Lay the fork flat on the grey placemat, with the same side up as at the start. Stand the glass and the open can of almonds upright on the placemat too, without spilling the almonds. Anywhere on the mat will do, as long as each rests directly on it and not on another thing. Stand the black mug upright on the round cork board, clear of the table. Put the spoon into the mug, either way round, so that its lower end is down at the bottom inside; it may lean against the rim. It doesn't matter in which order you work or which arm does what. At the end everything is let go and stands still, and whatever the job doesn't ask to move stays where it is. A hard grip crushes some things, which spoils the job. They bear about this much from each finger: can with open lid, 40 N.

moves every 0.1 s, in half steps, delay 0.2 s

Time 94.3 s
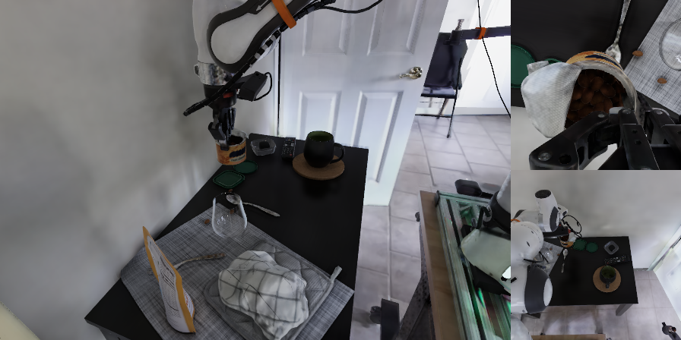C533 R477587404499600501478501402010e583478365

R427428345499456497490
R423460345499452497490
R419494344499448497490
R428568375499462497490
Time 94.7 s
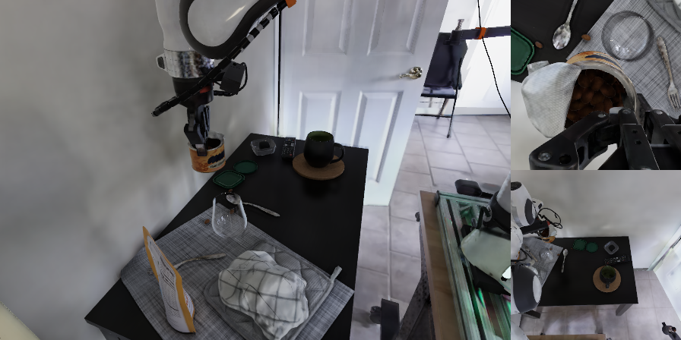C533 R467576379499600501500501400010e581478359

R437632405497478497490
R455680451497490497490
R461704484
R468694500
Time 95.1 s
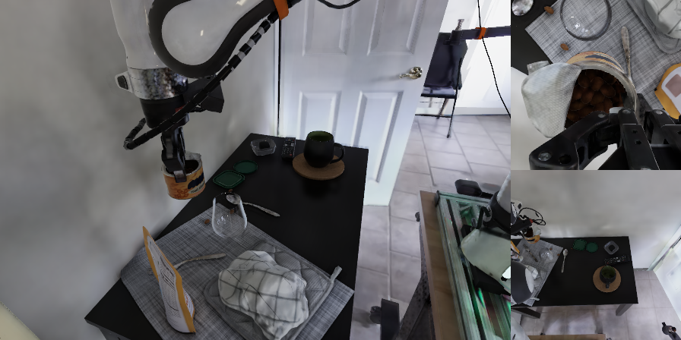C533 R461588360501600501516501401010e574483356

R474674505
R478628502498504506490
R478590500500504506490
R479554498500504506490
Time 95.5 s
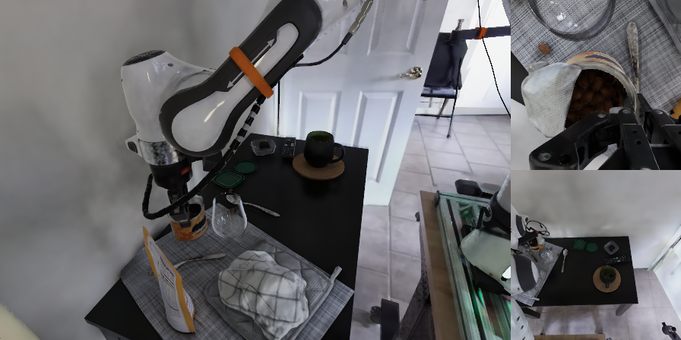C533 R460616361503600500518499402010e565493357

R479534498500504504490
R479520498500504504490
R479516498500504504490
R478514500500506504490
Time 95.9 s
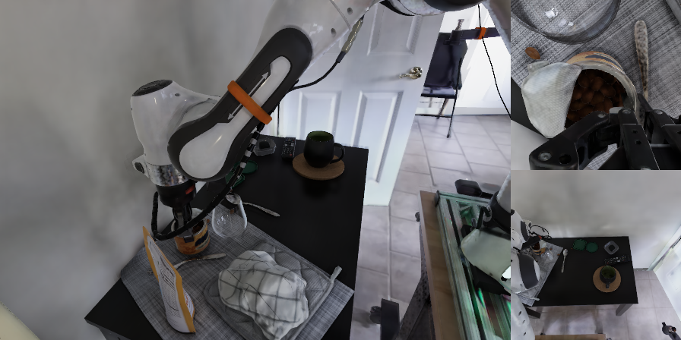C533 R460622361502600500518499402010e562497358

R480512501500506504490
R480510501500506504490
R481510499500504504490
R481510499500504504490
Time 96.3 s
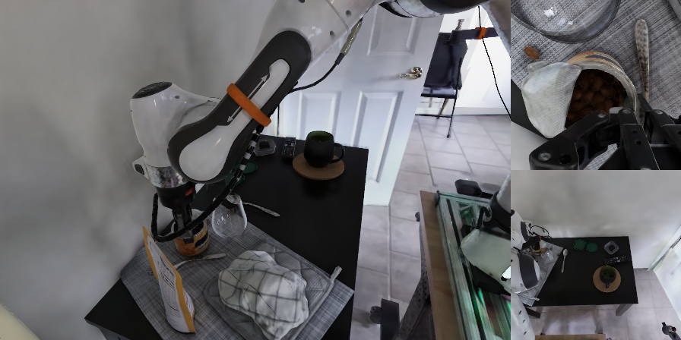C533 R460623361502600500518499402010e562498358

R481510499500504504490
R483508500
R489506500
R494506500
R497504501
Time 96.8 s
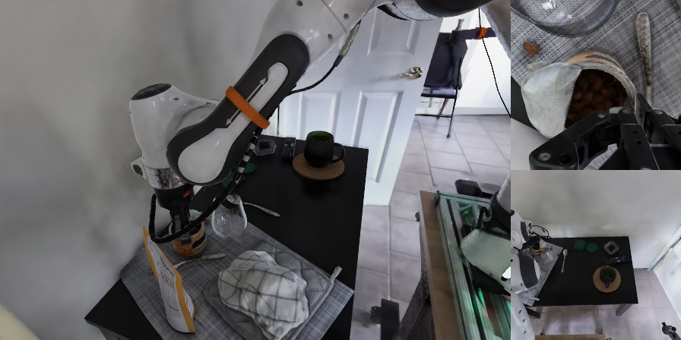C533 R458623360500600500516500401010e561498358

R500504500
R502504501
R502504501
R502504501
R502504501
R502504501
R502504501
R502504501
R502504501500500500529
R502502501500500500529
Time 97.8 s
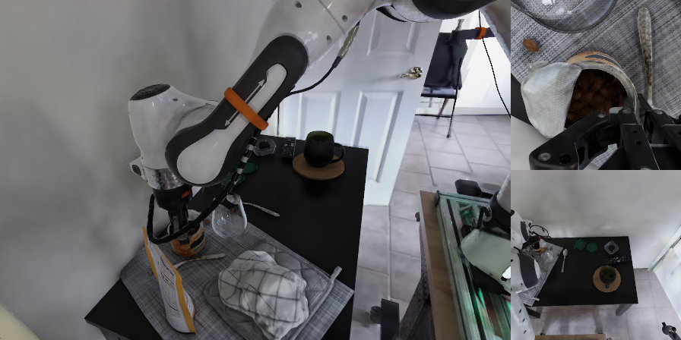C533 R457623360500600500516500401010e561499358

R502502501500500500529
R503496499500500500520
R501468498500500500511
R501444498
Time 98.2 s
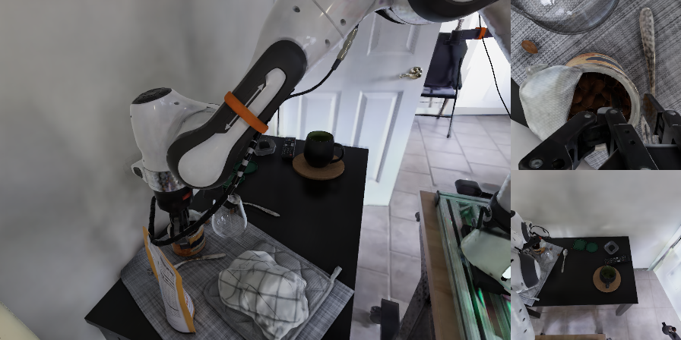C533 R457626361500600500516500401037e561499358

R515400506500512500500
R534362516499526497500
R577354540498540495500
R616360560496550494500
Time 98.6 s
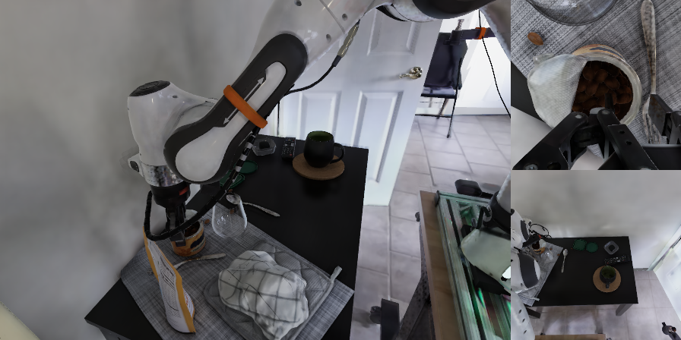C533 R455618362497600501512501401040e563496358

R653394580496552494500
R675424589496552494500
R687454592494550493500
R685470586495548496500
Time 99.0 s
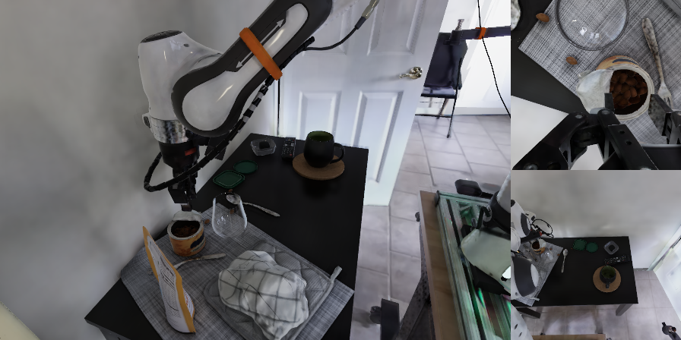C533 R466602375498600502489502401040e574484358

R677496581494550500500
R669514578496554500500
R650554561495542502500
R629584549495530502500
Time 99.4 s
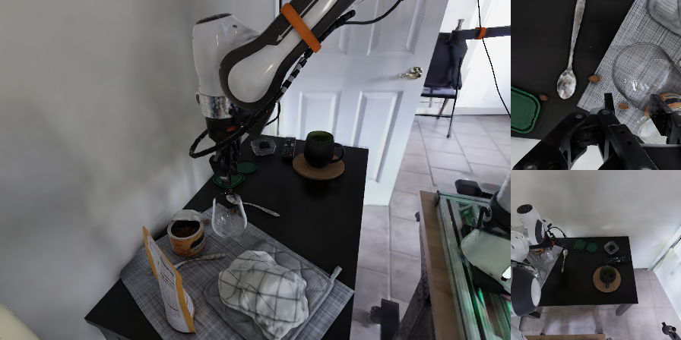C533 R489601391501600502465502406040e585475360

R592594523495518502500
R560592505496510500500
R531572493496506500500
R513554488
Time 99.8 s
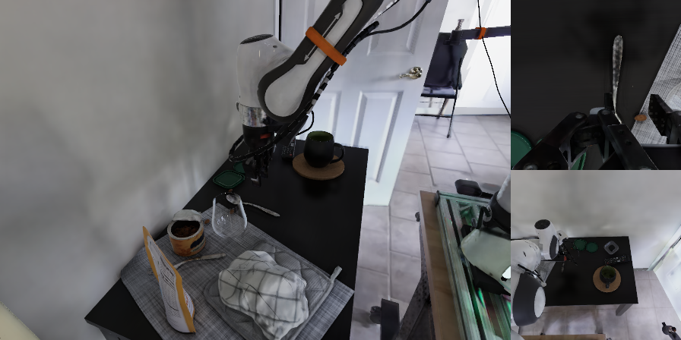C533 R504614400501600502454502411040e588474363

R506530490
R504514491
R504502491
R503498493
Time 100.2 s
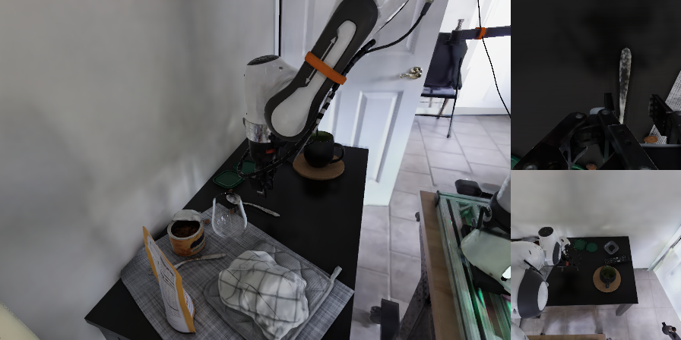C533 R506621399501600502454502411040e585476364

R504496491
R504496491
R503496493
R505496493
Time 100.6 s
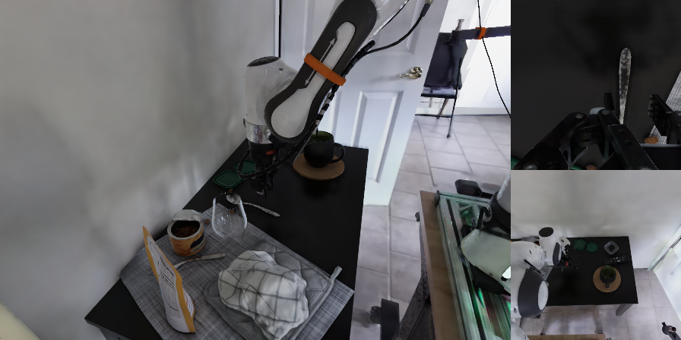C533 R505621399501600501453501412040e585476364

R505496493
R505496493
R506496496
R505496498
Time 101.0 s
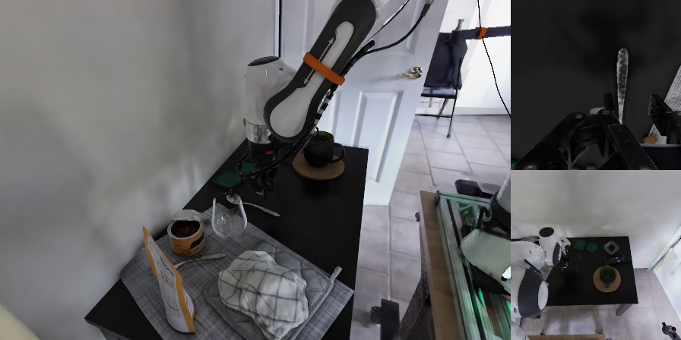C533 R505621399500600500452500412040e585476364

R504496500
R504496500
R503496499
hold
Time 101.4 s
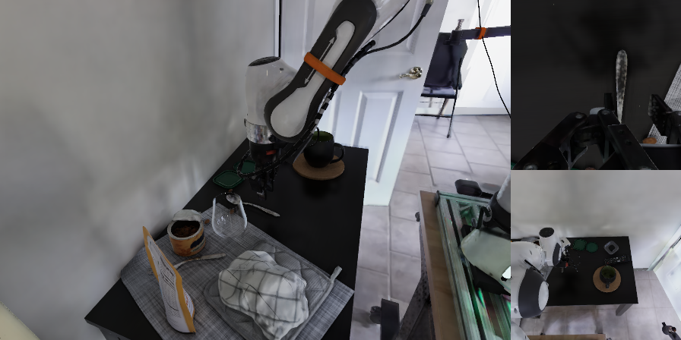C533 R506621398500600500452500412040e585476364

hold
hold
hold
hold
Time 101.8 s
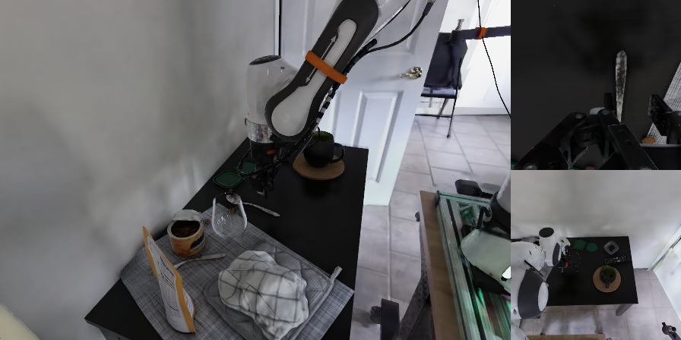C533 R506620398500600500453500412040e586476364

R498520504500500500491
R494538509500500500491
R494562510500500500494
R488586513
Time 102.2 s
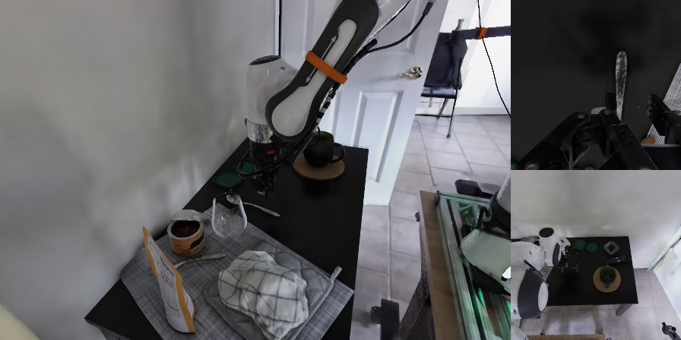C533 R506621398501600500453500412031e585477365

R485586511
R483580510
R478560511
R477544510
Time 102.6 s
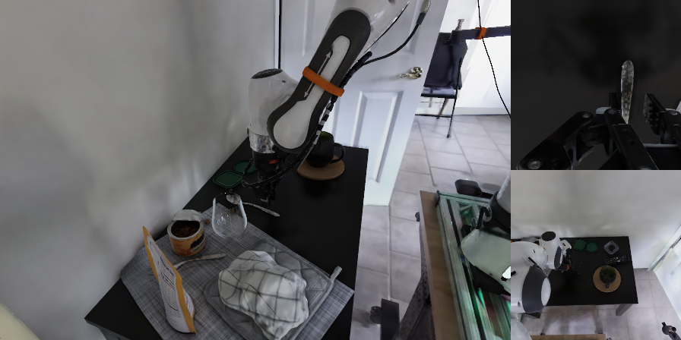C533 R508630398501600499453500412031e581480366

R477530510
R478522511
R481518510
R481516510
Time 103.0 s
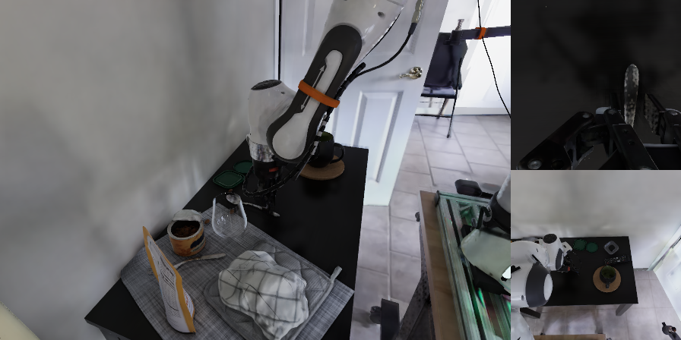C533 R507633398501600499453500412031e578482368

R482516508
R482516508
R484516507
R489514506
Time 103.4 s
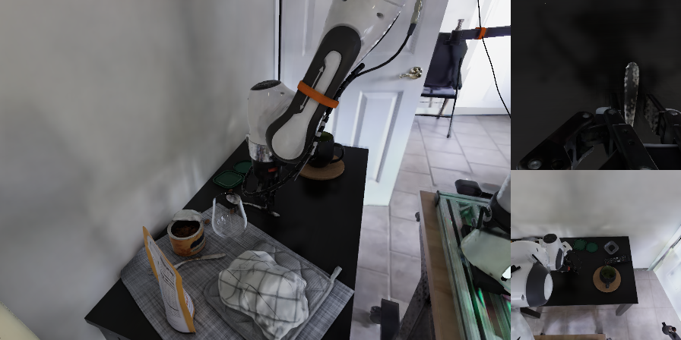C533 R506634399501600500453500412031e578483368

R494508504
R497502501
hold
R502494501
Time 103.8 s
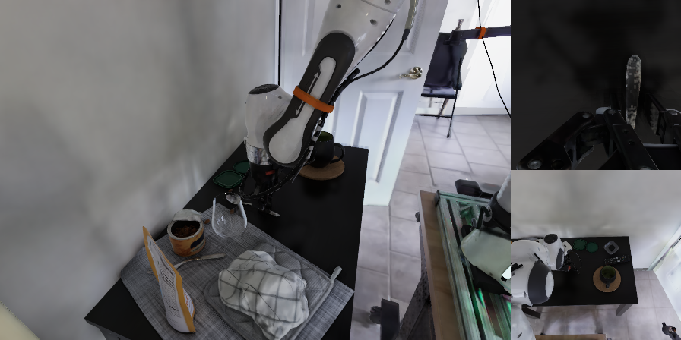C533 R505636399500600500453500412031e576484369

R503494499
R504496500
R504496500
R504496500
R504496500
R504496500
R504496500
R504496500
R503496499
R503496497
R503496497
R503498497
R503498497
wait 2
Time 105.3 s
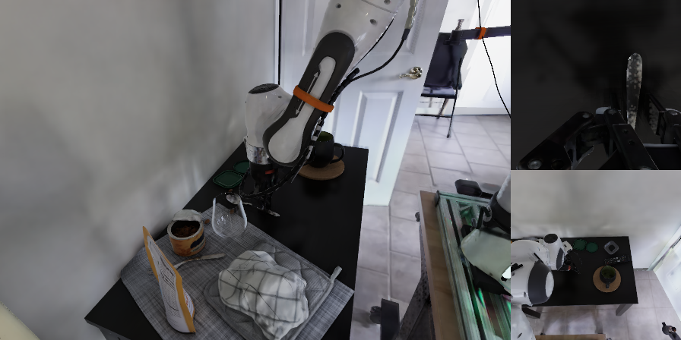C533 R505636400500600500453500412031e576484369

hold
R500500500500500500468
R500500500500500500468
R500500500500500500472
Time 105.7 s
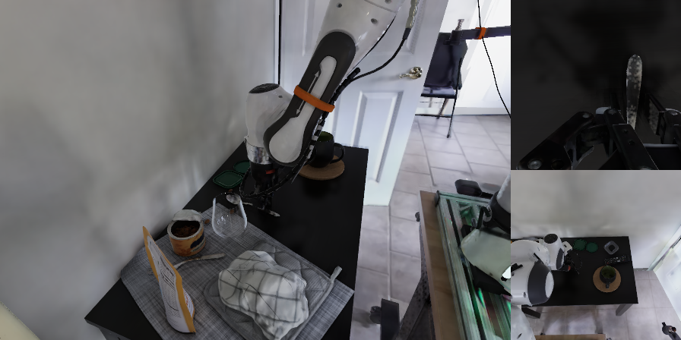C533 R505635400500600500453500412028e576484368

R500500500500500500481
R500500500500500500488
R500500500500500500489
R500494500500500500489
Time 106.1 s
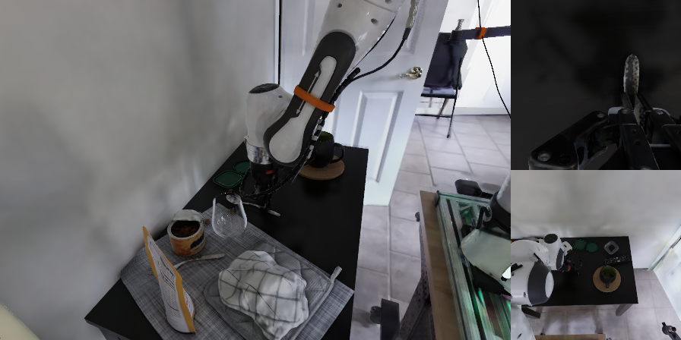C533 R505635400500600500453500412011e577484368

R500490500
R500470500
R500452500
R503440499
R505434498
R508442497
R510454497
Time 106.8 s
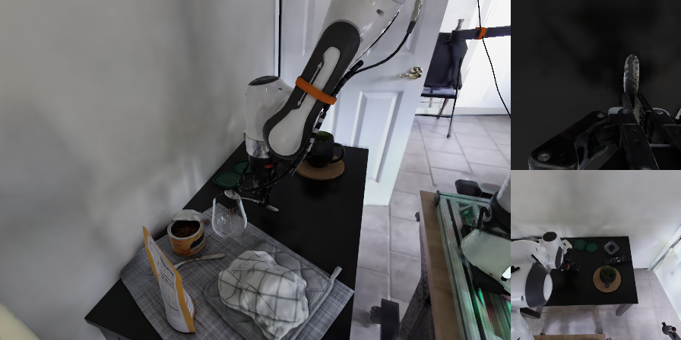C533 R504629400499600500453500412011e580481367

R510474497
R509488499
R506496500
R504500500
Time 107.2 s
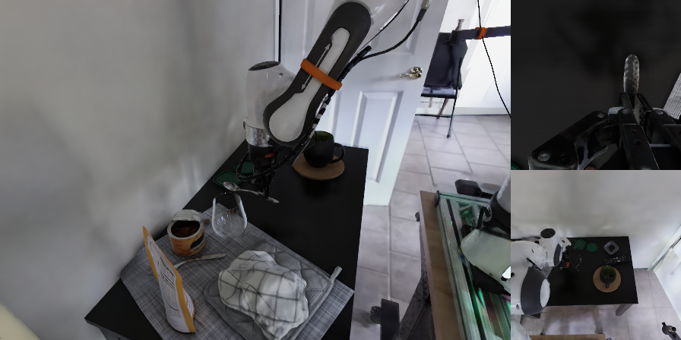C533 R504623399499600500453500412011e583478365

hold
hold
hold
hold
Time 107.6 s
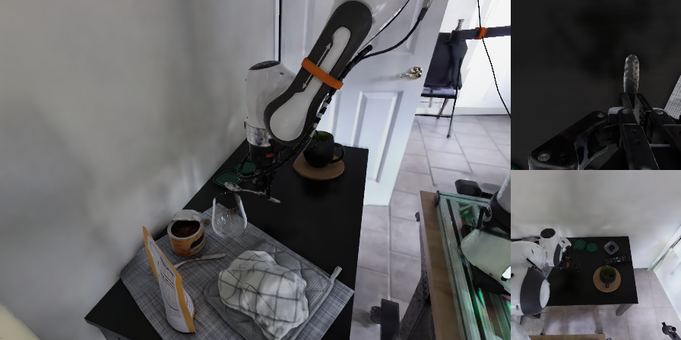C533 R505623399500600500453500412011e583478365

R497498503
R497498503
R497500503
hold
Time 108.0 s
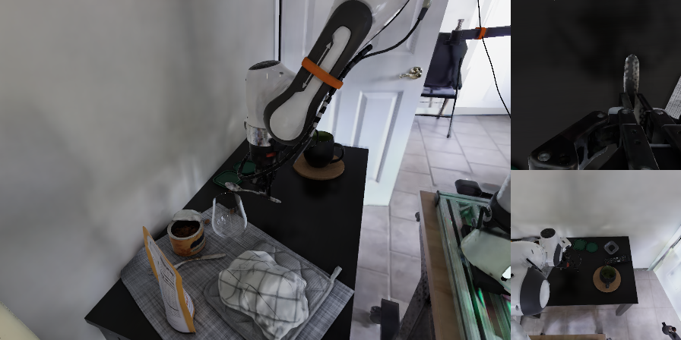C533 R505623399500600500453500412011e584477365

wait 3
R512474513501490487490
R525446528502480473490
R552414562505466457490
R574394593507454445490
R594392618509450441490
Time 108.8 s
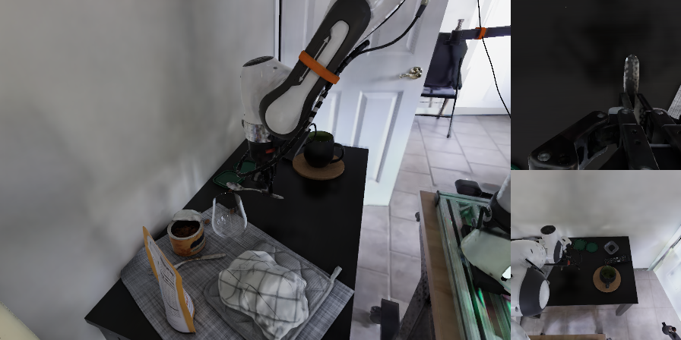C533 R509618402511599499460504408011e585477365

R604400631508448438490
R609414635509448437490
R610422638509448437490
R607426639509448437490
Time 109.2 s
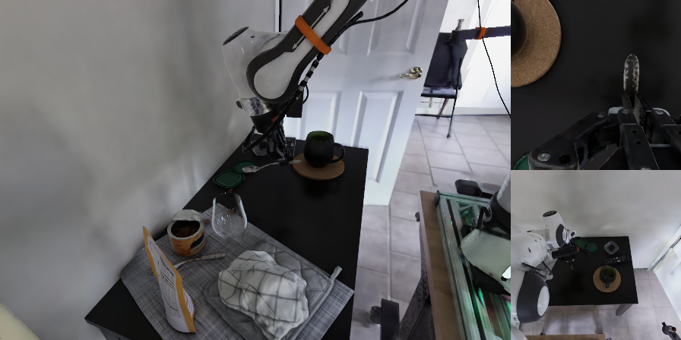C533 R525601419541591508488514402011e587475365

R603430639509448437490
R602432641509448437490
R600432642509448437490
R601432643508448434490
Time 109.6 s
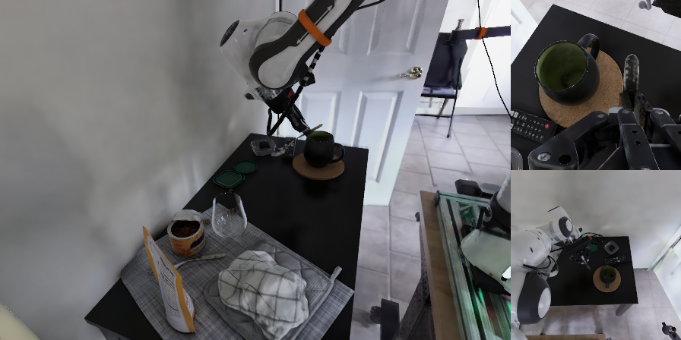C533 R543588438563574525519516403011e587475366

R601432643508446432490
R595452632506448438490
R592472620506452442490
R558518575503466462490
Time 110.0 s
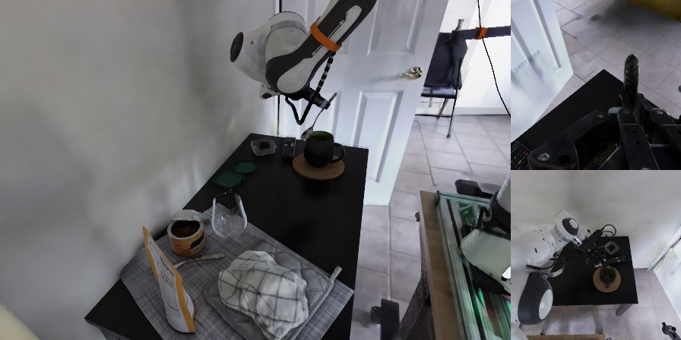C533 R559575459575549544547508412011e587476368

R525558540502478479490
R492590514499486493490
R475602507501488498490
R472608506502490501490
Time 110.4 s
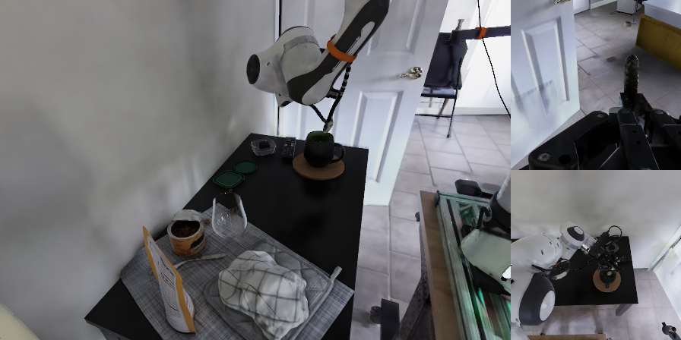C533 R568577466577536552556499417011e586477369

R468608504505492504490
R468604504505492504490
R468602504504494506490
R470588505504494506490
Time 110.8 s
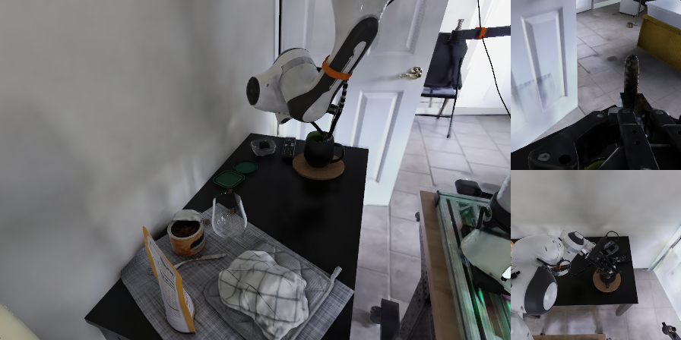C533 R566588465577535554558497419011e580482372

R474576506506496507490
R475562507505496509490
R478552506503496508490
R481544505503496508490
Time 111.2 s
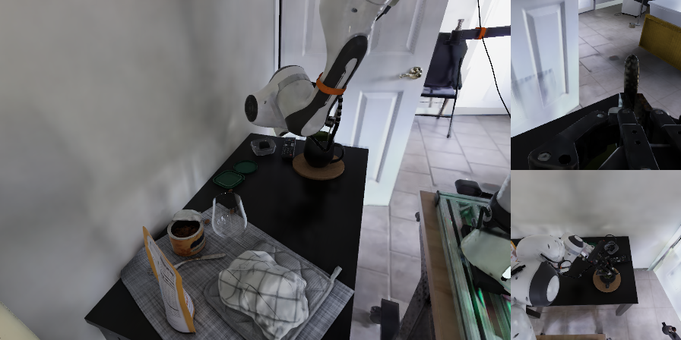C533 R565596465577534554559497419011e576487373

R481538505503496508490
R483534504503496510490
R483534504503496510490
R484532502503496510490
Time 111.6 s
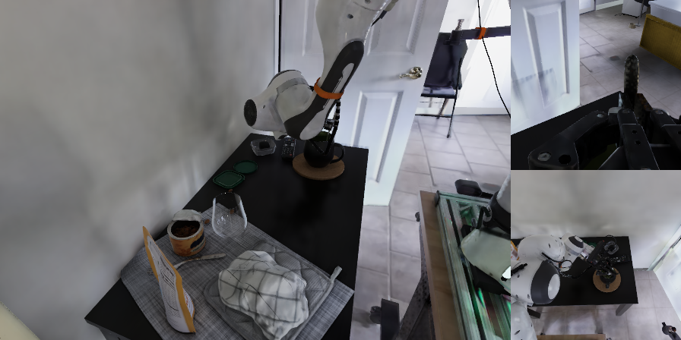C533 R564598465577533555559497419011e575488374

R484532502503496510490
R488528502501498507490
R494520504
R498512506
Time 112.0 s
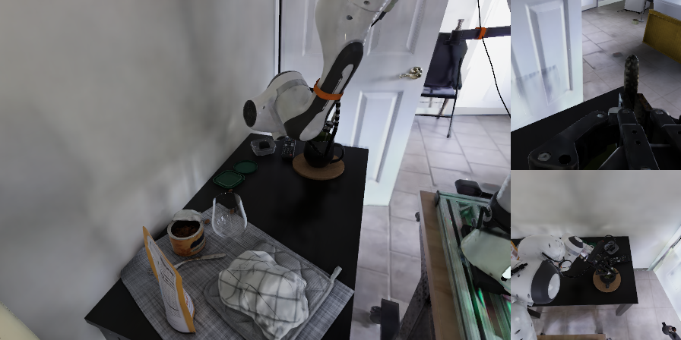C533 R562600465575536556560500420011e574489374

R501504509
R501498509
R500496504
R499496502
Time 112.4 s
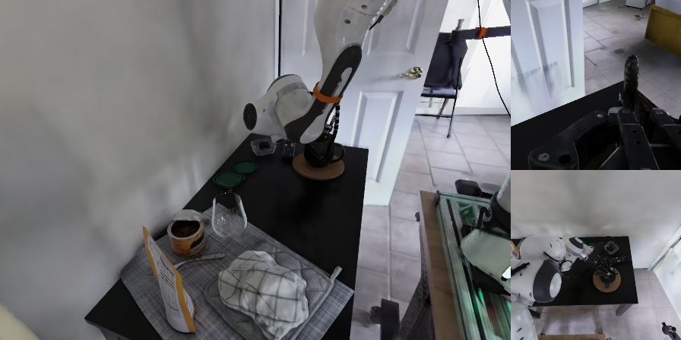C533 R562602465575536556559501420011e574489375

hold
hold
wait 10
R501498498501500498540
R501496498501500498540
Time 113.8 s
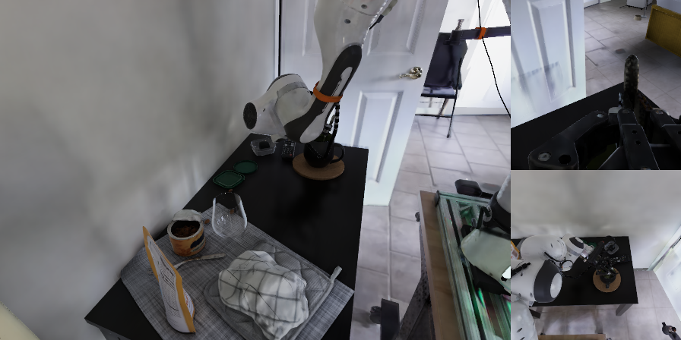C533 R562602466575536556560501420011e574489375

R501496498501500498540
R502496496501500498540
R500496496501500498540
R500496496501500498540
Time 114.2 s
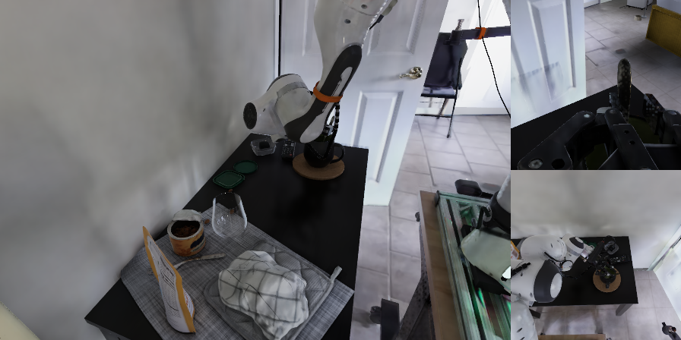C533 R562602466575536556560501420038e574489375

R488488487501500498540
R475482477501500498532
R456464465500500500523
R443446455497500501515
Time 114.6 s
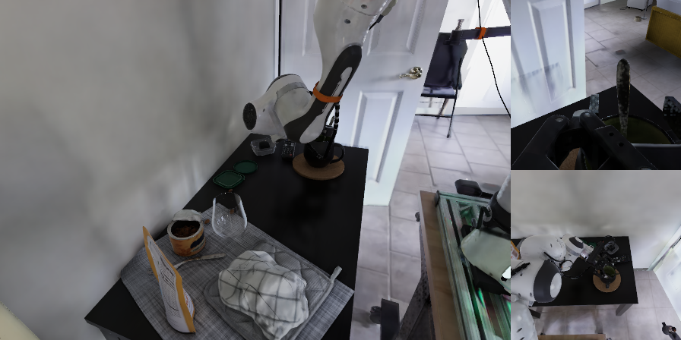C533 R561601465575535556560501420073e574489374

R445440456497502501506
R454438460495504502500
R471452471495504502500
R485466479495506502500
